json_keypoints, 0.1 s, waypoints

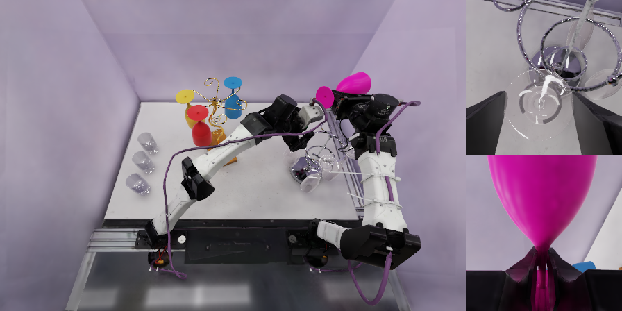R 405 -334 398, 98 -4 -18, -18 -4 -98, 12. L 323 -243 263, 20 -86 -47, -97 -22 0, 70. Camera -110 11 858, 51 0 -86, 0 -100 0
{"right": {"points": [287.4, -329.5, 419.7, 408.3, -333.4, 413.4, 402.4, -334.8, 382.0]}, "left": {"points": [299.0, -140.0, 319.7, 278.9, -253.2, 263.3, 366.3, -233.2, 263.1]}}

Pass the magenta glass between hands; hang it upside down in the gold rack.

{"right": {"points": [287.3, -329.2, 419.3, 407.1, -333.4, 407.4, 403.4, -334.3, 387.8]}, "left": {"points": [301.5, -141.9, 314.4, 285.9, -253.4, 257.3, 362.1, -236.7, 257.2]}}
